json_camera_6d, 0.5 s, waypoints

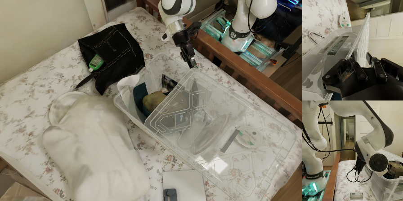R 201 -173 1026, 39 92 -3, 9 -7 -99, 40. Camera 1123, 0 -45 -89
{"arm": {"position": [0.201, -0.173, 1.026], "rotation": [0.915, -0.387, 0.111, 0.092, -0.067, -0.993], "gripper": 0.040}}

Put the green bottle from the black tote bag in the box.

{"arm": {"position": [0.193, -0.194, 1.031], "rotation": [0.911, -0.396, 0.118, 0.103, -0.060, -0.993], "gripper": 0.040}}
